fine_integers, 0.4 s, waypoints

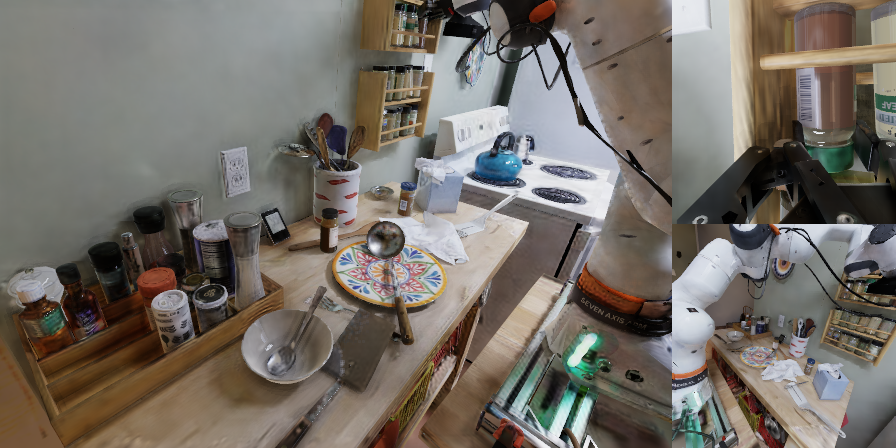R 740 -438 585, 93 -28 -24, 28 96 0, 42. Camera 28 646 459, 62 -63 -46, -69 -72 5
74006,-43816,58481,2631,17946,-2021,4219

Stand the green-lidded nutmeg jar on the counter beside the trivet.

73945,-43884,58429,2810,17902,-2233,147
